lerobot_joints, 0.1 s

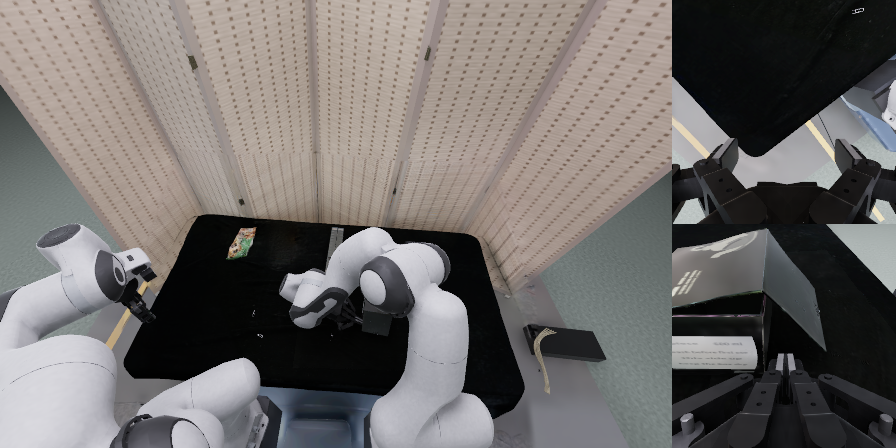R joints 7 36 35 -127 -49 96 132, 329 -112 40, -10 -81 -57, -99 12 1, 1. L joints 31 -42 17 -152 13 111 33, 210 509 315, -1 1 -100, -62 -78 0, 85. Camera -74 -38 1067, 65 3 -76, 7 -100 2
{"right_j1.pos": 6.7, "right_j2.pos": 35.9, "right_j3.pos": 35.4, "right_j4.pos": -127.3, "right_j5.pos": -49.0, "right_j6.pos": 95.6, "right_j7.pos": 131.6, "right_grip.pos": 2, "left_j1.pos": 30.8, "left_j2.pos": -42.2, "left_j3.pos": 17.2, "left_j4.pos": -152.4, "left_j5.pos": 13.2, "left_j6.pos": 111.0, "left_j7.pos": 32.6, "left_grip.pos": 100}

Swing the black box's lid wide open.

{"right_j1.pos": 5.0, "right_j2.pos": 30.5, "right_j3.pos": 36.5, "right_j4.pos": -130.8, "right_j5.pos": -47.5, "right_j6.pos": 96.4, "right_j7.pos": 129.2, "right_grip.pos": 0, "left_j1.pos": 30.8, "left_j2.pos": -42.2, "left_j3.pos": 17.2, "left_j4.pos": -152.4, "left_j5.pos": 13.2, "left_j6.pos": 111.0, "left_j7.pos": 32.6, "left_grip.pos": 100}
